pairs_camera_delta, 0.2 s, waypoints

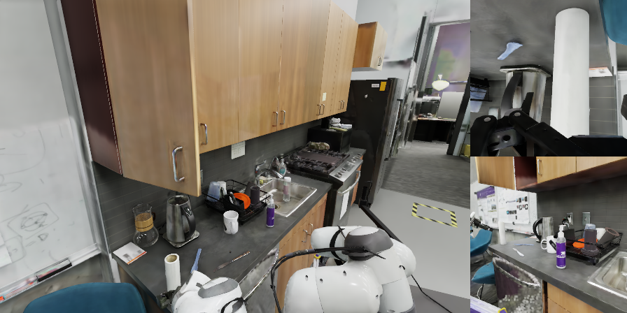R -206 471 811, -38 24 90, -89 16 -42, 88. Camera 951, 0 -95 -30

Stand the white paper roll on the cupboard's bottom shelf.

position x=-22 y=+10 z=+43 rotation rx=+3.6 ry=-1.5 rz=+3.2 grip=+1
